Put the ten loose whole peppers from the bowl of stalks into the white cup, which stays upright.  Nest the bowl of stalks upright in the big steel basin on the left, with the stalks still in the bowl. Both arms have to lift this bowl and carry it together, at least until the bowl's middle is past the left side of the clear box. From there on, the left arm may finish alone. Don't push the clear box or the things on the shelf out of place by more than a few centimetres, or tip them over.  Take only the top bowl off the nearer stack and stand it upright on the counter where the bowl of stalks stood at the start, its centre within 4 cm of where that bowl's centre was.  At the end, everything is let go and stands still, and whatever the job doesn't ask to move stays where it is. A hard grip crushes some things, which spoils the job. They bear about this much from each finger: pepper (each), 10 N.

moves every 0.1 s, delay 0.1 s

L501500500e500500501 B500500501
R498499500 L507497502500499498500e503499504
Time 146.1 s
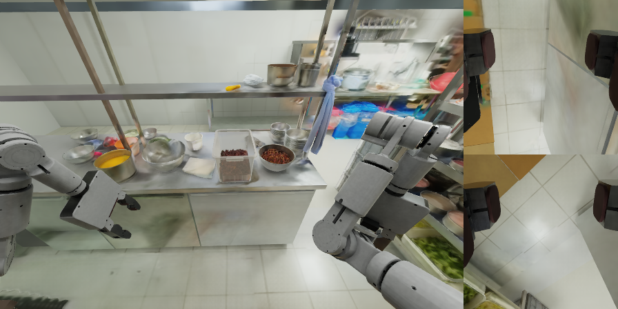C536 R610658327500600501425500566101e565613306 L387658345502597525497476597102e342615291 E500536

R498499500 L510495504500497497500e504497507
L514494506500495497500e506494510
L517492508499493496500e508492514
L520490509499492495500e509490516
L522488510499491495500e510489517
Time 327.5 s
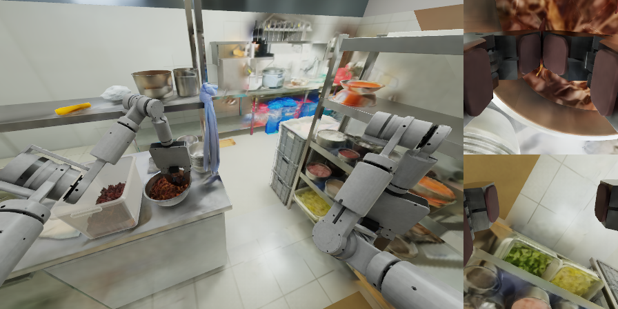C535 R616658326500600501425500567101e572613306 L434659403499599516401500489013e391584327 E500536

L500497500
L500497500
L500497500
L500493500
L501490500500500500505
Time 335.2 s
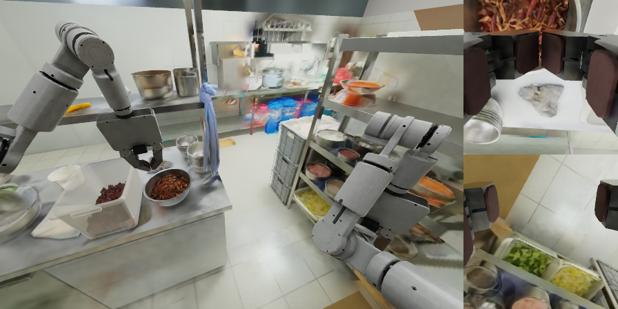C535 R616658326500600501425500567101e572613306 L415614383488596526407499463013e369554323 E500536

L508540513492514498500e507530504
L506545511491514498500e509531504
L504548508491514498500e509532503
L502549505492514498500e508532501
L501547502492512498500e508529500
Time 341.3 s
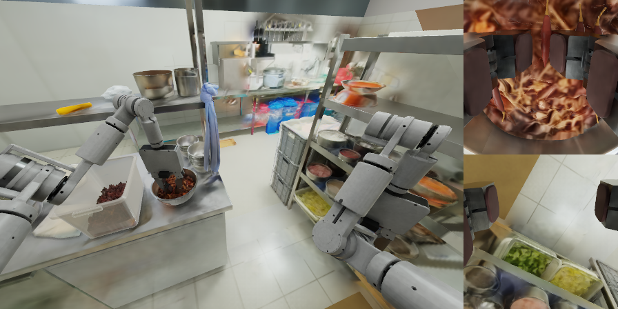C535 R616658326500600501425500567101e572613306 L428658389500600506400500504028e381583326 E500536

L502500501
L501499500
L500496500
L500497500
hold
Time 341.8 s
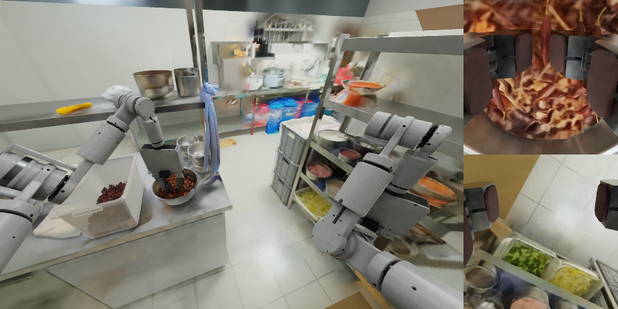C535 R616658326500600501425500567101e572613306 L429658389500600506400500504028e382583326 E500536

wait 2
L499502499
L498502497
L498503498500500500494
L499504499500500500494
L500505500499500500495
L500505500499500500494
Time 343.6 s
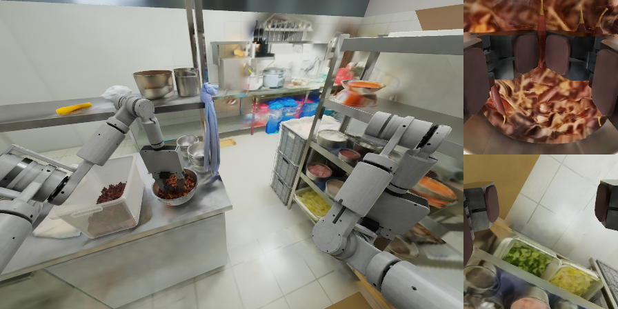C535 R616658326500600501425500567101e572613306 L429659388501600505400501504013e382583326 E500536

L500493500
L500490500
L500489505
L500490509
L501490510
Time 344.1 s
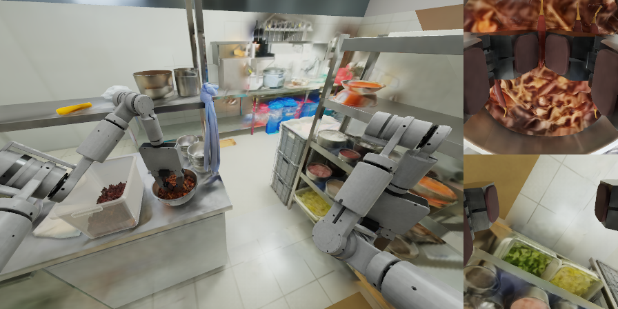C535 R616658326500600501425500567101e572613306 L429656389501600505400501504013e383581326 E500536

L500490509
L500494505
L500498502
hold
hold
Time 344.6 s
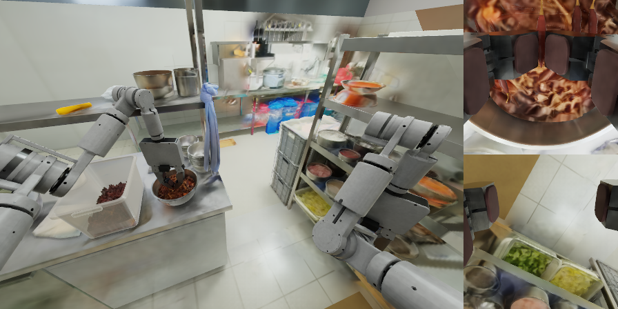C535 R616658326500600501425500567101e572613306 L429652391501600505400501504013e385577327 E500536

hold
L500497500501499501500e499499500
L500487500502497501500e497493500
L500474500504494501500e494486501
L499462499506490501500e491480500
L497455497507488501500e489476499
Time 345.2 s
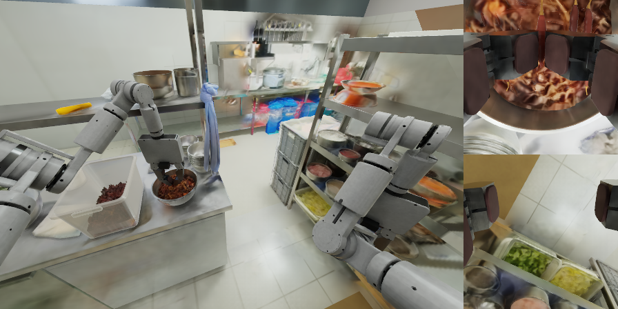C535 R616658326500600501425500567101e572613306 L429645392499600509400499497013e384573328 E500536

L494452494508487501500e488472499
L492452491509486502500e487471497
L489455489509485503500e488470496
L488459487508486502500e489471495
L487464486508488502500e489474495
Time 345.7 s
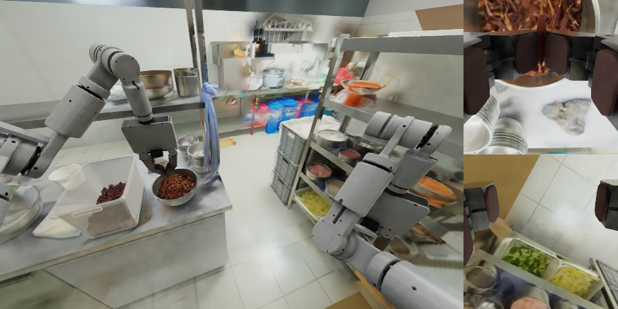C535 R616658326500600501425500567101e572613306 L426621387492597522405499470013e378559327 E500536

L487471487507489502500e490479495
L489479490505492501500e493484496
L493488494503496501500e495490497
L497495498e499496499
hold
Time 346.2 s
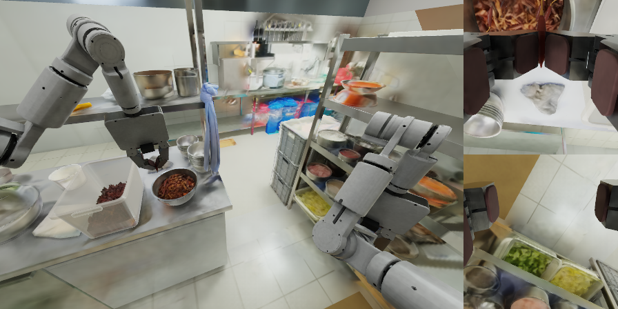C535 R616658326500600501425500567101e572613306 L421610382486595529410500457013e374550325 E500536

hold
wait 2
L497500502e497502499
L489500506501501498500e487505497
L476500511502502497500e472510492
L462501515503502496500e461514487
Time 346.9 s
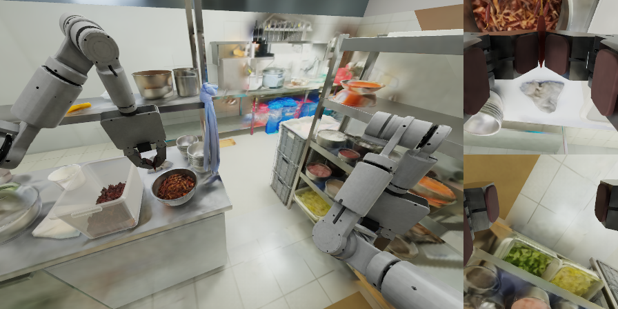C535 R616658326500600501425500567101e572613306 L417609383488595530409502458013e370551323 E500536

L449501517505502495500e451519480
L437501517506501495500e444524473
L426501515507501496500e441527465
L416502511509501498500e440530457
L406502504510500500500e441532449
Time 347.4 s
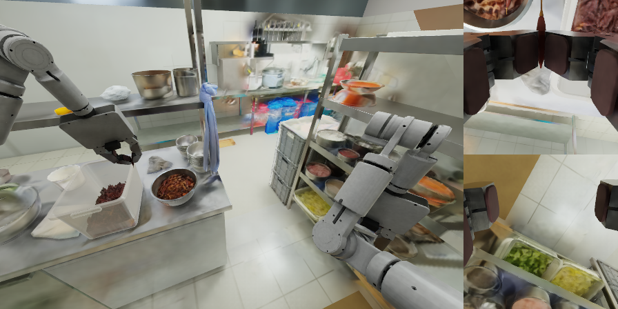C535 R616658326500600501425500567101e572613306 L387610392496591541408512463013e344562309 E500536

L400502496509498502500e446531442
L397502487509497504500e453530437
L398502479509497507500e459529434
L402502471507497508500e467526434
L411501467506496508500e475522438
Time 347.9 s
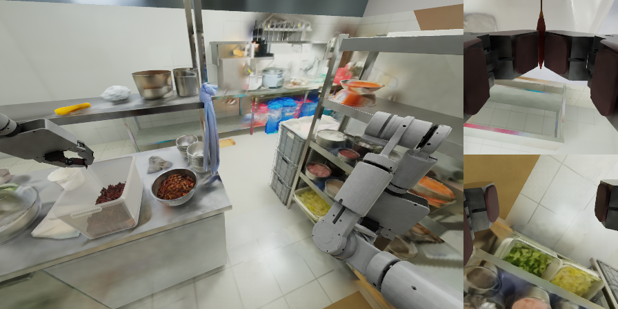C535 R616658326500600501425500567101e572613306 L336610387488582555407511464013e319577279 E500536

L422500465505496508500e482518444
L436500467503497508500e488514453
L453500473501497506500e493509466
L473499484501498504500e497505481
L490499494e499502492
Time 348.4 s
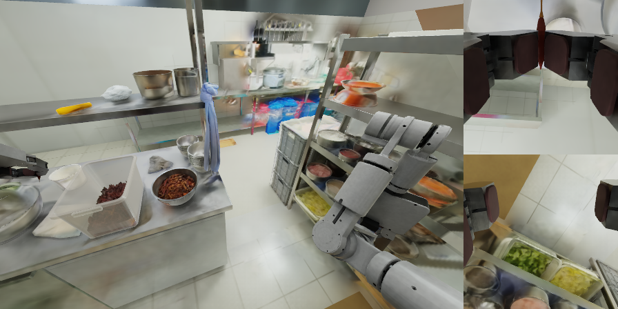C535 R616658326500600501425500567101e572613306 L303610371475576560408501460013e312585255 E500536

L499501498
hold
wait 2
L499500505e500500503
L497501517501500499500e501500506
L494504534503501498500e502501509
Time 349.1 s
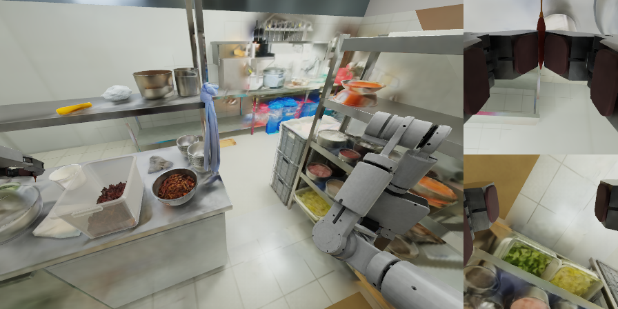C535 R616658326500600501425500567101e572613306 L301609373474575560408501460013e312585254 E500536

L490508547504502497500e504503512
L485515556505501497500e505505516
L479523562505500498500e507507518
L472534561504499499500e508510520
L465543557504498500500e510512520
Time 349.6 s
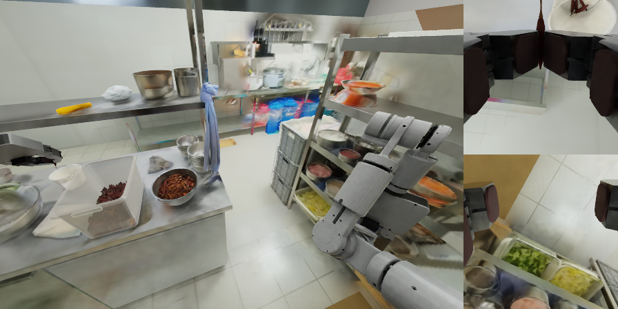C535 R616658326500600501425500567101e572613306 L292615401478570568408508462013e314588261 E500536

L460554550503497501500e511515518
L458560540501496503500e511516518
L458562529500496504500e512516516
L461560519500496504500e511516512
L466555510499496504500e510515510
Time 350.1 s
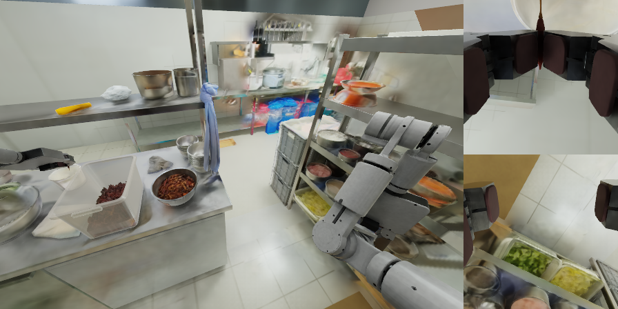C535 R616658326500600501425500567101e572613306 L270641424470565570410505456013e319595270 E500536

L475543504498497504500e508512507
L486526501499498502500e505507504
L495510500e502503501
L499503500
L500500500
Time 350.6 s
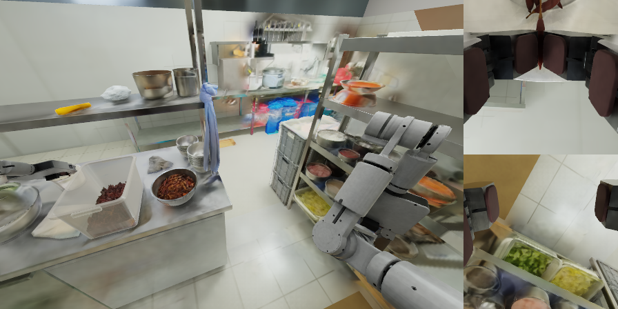C535 R616658326500600501425500567101e572613306 L261657425464565567412501453013e322599273 E500535

hold
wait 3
L500500500500500500523
L500501500500500500523
L500500500500500500507
L501499499
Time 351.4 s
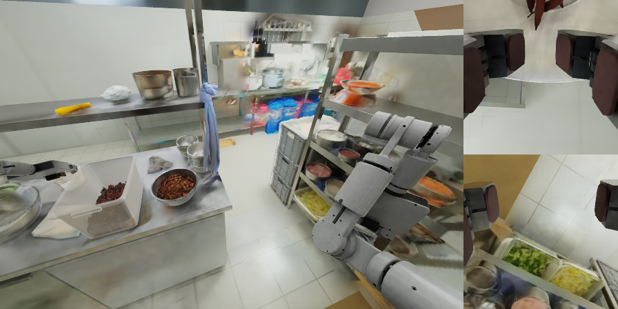C535 R616658326500600501425500567101e572613306 L261657425464565567412500453036e322599273 E500535

L501498499
L500498499500500500510
L500499499
L501499499
L501498498500500500485
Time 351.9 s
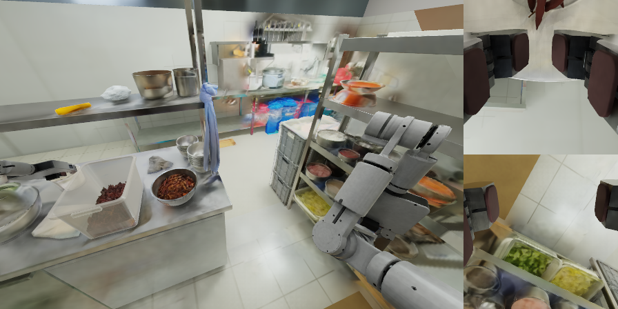C535 R616658326500600501425500567101e572613306 L261656425464565568412500453035e322599272 E500535

L502497496500500500480
L501498497500500500506
hold
hold
L500500500500500500506
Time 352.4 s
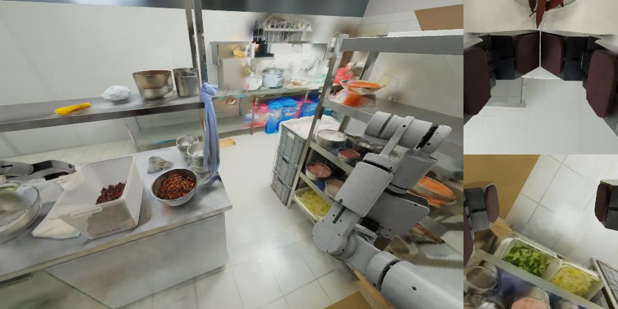C535 R616658326500600501425500567101e572613306 L262655424464564568412500453014e321599271 E500536

hold
hold
hold
hold
hold
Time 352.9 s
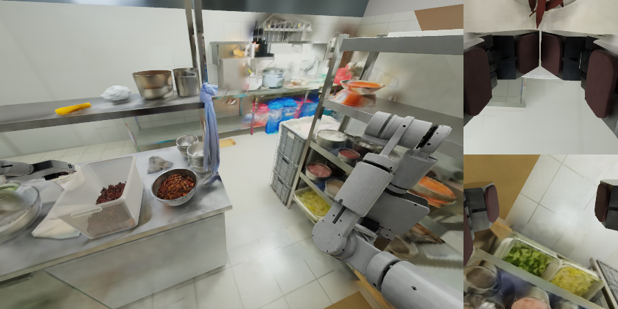C535 R616658326500600501425500567101e572613306 L262655424464564568412500453014e321599271 E500536

hold
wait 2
L503496500e499499500
L511484499500501499500e497495498
L522469497500503497500e494491496
L530454492501503496500e492487493
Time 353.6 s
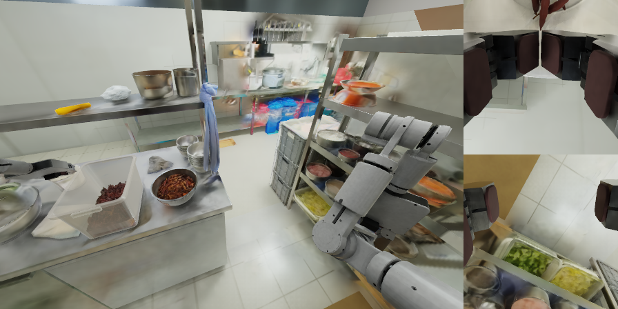C535 R616658326500600501425500567101e572613306 L265652422466566567411501454014e320598270 E500536

L536445484501504495500e490485489
L540442475500504496500e489483487
L541442465499504497500e489483486
L540447454497504498500e490485484
L535454446496502500500e491487483
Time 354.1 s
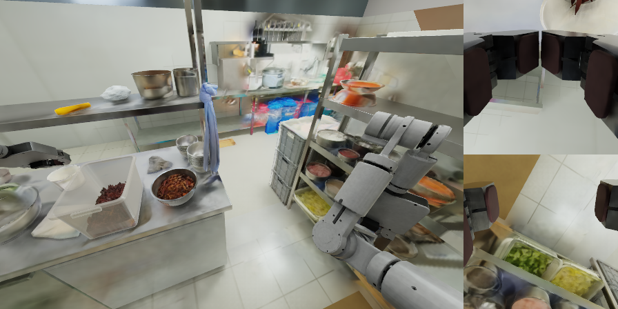C535 R616658326500600501425500567101e572613306 L286626409476570568409507460014e316590264 E500536

L530462442496501501500e492489482
L523472441496500502500e493493481
L516481443496500502500e495496483
L512488451496499502500e496498486
L507493462497498502500e497498490
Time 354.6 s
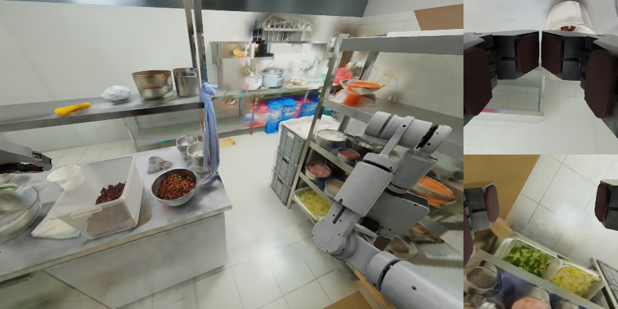C535 R616658326500600501425500566101e572613306 L299611379475575562408502461014e312586256 E500536

L503496478e499500493
L501498492e500501497
hold
hold
hold
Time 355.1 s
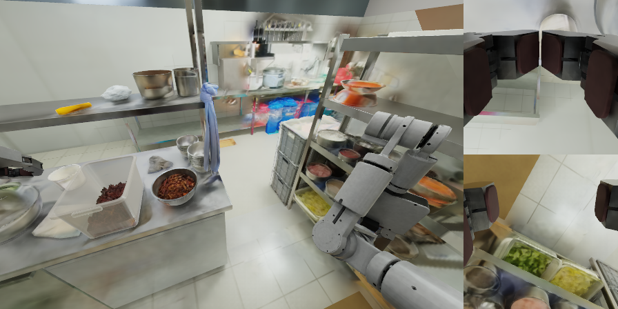C535 R616658326500600501425500567101e572613306 L301609371474576560409501459014e312585254 E500536

hold
L503500503e501499504
L513501510499501498500e502497513
L528501520499502496500e505494526
L542500530499502494500e508491537
L555500536497503492500e513488547
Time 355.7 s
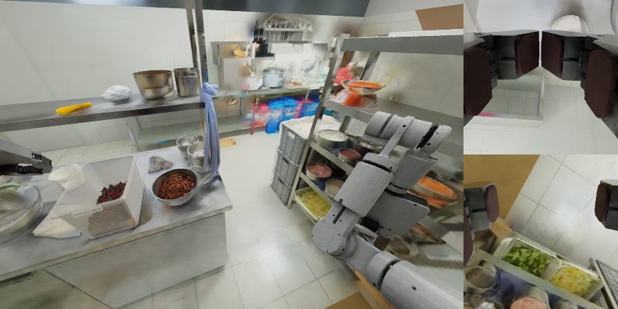C535 R616658326500600501425500567101e572613306 L309610377478577560408504461014e313584261 E500536

L567500538496503492500e519484555
L578498539496503492500e525481560
L587498536494504493500e532479563
L593498532493503493500e540475564
L597497526492503495500e548473562
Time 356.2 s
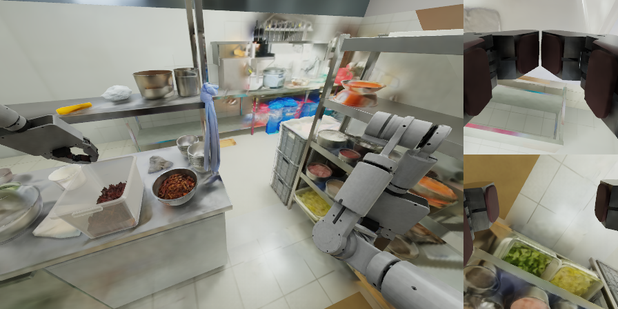C535 R616658326500600501425500567101e572613306 L348610395493584553408515464014e326575290 E500536

L599497518492502497500e555472558
L598498510492501498500e560472552
L594499502491501500500e564472545
L588499495492500502500e566473538
L581499490493499503500e565476530
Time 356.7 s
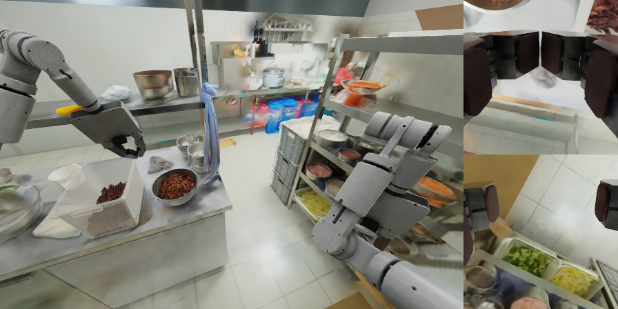C535 R616658326501600501425500567101e572613306 L397609401497592539409514462014e355561317 E500536

L572501487494499504500e563479523
L562501485495499505500e558482516
L551501484497498505500e551485511
L540501486498498504500e541489506
L528502489498499503500e530493504
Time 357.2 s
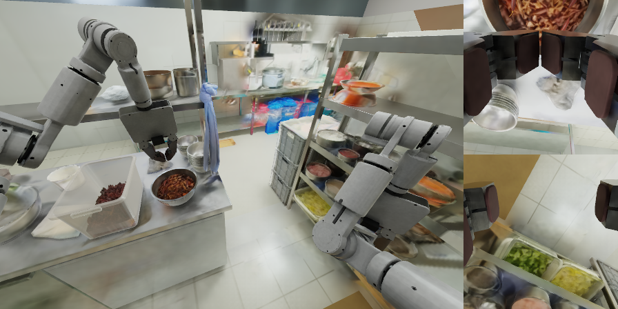C535 R616658326501600501425500567101e572613306 L429610394489595531410503457014e383552327 E500536

L516501493e518496502
L506500497e507498501
hold
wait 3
L499504501499501501500e501502500
L497512502497504501500e498508501
